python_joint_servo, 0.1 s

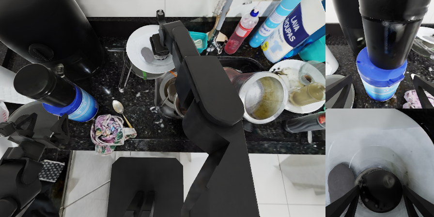R joints -72 7 81 -19 -80 8 51, 706 -134 88, 38 20 -90, 34 -94 -7, 69. L joints -3 -32 -26 132 11 39 -47, 371 222 182, 94 -1 -34, -1 -100 1, 99. Camera 283 -146 624, 26 2 -97, 1 -100 -1
right.servo_j([-1.263, 0.118, 1.416, -0.339, -1.393, 0.137, 0.884])
right.gripper.move(0.069)
left.servo_j([-0.060, -0.555, -0.461, 2.310, 0.188, 0.682, -0.826])
left.gripper.move(0.099)

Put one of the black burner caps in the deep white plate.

right.servo_j([-1.256, 0.100, 1.404, -0.320, -1.405, 0.137, 0.874])
right.gripper.move(0.081)
